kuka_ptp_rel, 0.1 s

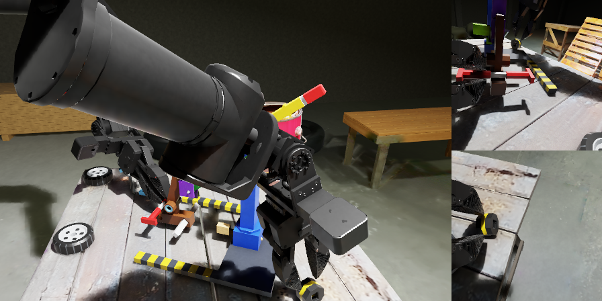R joints 84 -151 -58 -71 158 -21 -41, 625 -211 55, 29 4 -96, -92 -27 -29, 29. L joints 89 125 37 -115 -7 9 25, 402 70 54, 48 -76 -44, -42 24 -88, 12. Camera 424 -588 467, 16 90 -41, 99 -17 0

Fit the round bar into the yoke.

R: GRIP(30.3)
L: PTP_REL {A1 -0.06, A2 -0.18, A3 -0.01, A4 -0.11, A5 -0.10, A6 -0.01, A7 -0.05}
L: GRIP(0.0)
